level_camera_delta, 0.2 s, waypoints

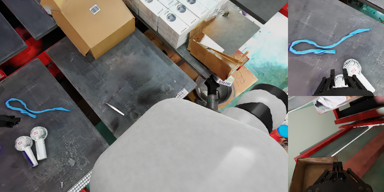R 401 984 465, 16 10 98, -92 -33 19, 2. L -492 691 147, 10 94 32, 95 0 -30, 18. Camera 816, 0 95 33, 100 0 0

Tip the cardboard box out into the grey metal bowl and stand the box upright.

R505487496506498498498 L500500500500500500501
